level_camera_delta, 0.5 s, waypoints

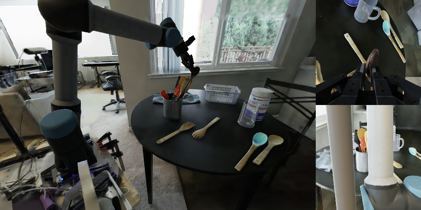R 195 153 743, 51 82 -25, 10 -35 -93, 8. Camera 509, -1 45 89, 100 3 0

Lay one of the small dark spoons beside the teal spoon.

R628663352471495551492
